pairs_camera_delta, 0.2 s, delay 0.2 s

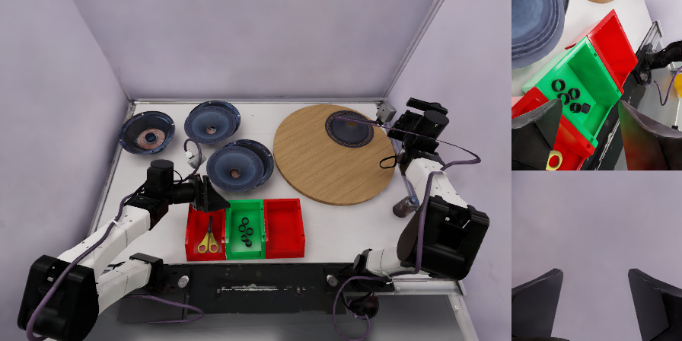R 518 -166 780, 37 -65 66, 12 -67 -73, 70. L -100 92 769, 88 -6 46, 47 4 -88, 58. Camera 856, 0 -51 -86

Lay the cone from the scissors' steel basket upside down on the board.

R: position x=+0 y=+0 z=+0 rotation rx=+0.2 ry=+0.0 rz=+0.0 grip=+1 | L: position x=-34 y=-28 z=+14 rotation rx=-13.5 ry=+3.9 rz=-16.9 grip=-1
